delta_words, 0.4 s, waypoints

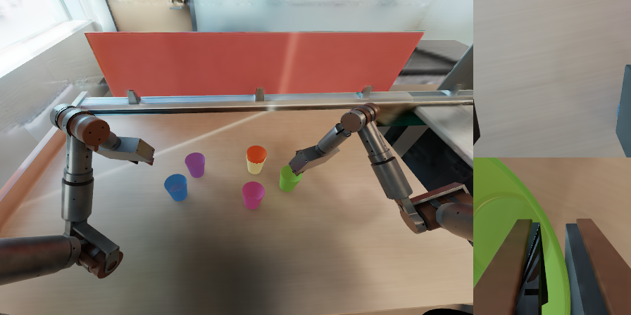R 242 590 476, -23 96 18, 87 12 47, 6. L -307 523 461, 15 91 39, 98 -9 -16, 46. Base. Head 0 47. Camera 678, 1 74 68, 100 -2 0

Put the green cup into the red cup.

R left 14 up 77 away 12 tipaway 0 close 6 L close 1 B500500500
